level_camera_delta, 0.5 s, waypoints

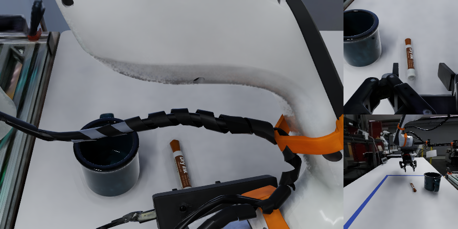R 38 569 318, -18 52 83, 98 1 21, 60. Camera 662, 0 77 63, 100 0 0

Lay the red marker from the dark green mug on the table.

done
